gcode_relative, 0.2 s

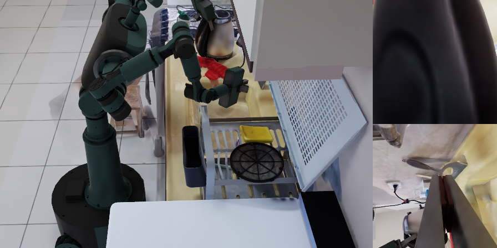R 704 -111 170, 63 72 -29, -18 -22 -96, 0. L 590 317 205, 28 7 -96, -39 92 -5, 52. Base. Head 20 49. Camera 377 -1678 1270, 4 76 -64, 100 -5 0

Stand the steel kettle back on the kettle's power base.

T2 G91 G1 X7.1 Y44.0 Z-7.4 A1.8 B-0.1 C7.1 S11.9
